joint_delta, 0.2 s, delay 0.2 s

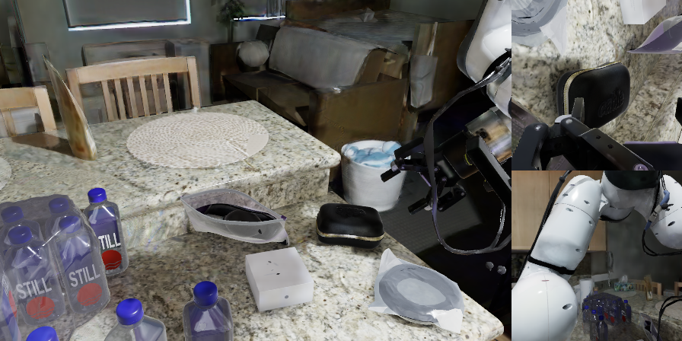R joints -10 24 -26 -133 78 120 -60, 474 -153 137, 44 59 -68, 41 54 74, 87. Camera 24 405 541, 77 -43 -47, -48 -88 0

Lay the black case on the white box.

R438652526622551434451501
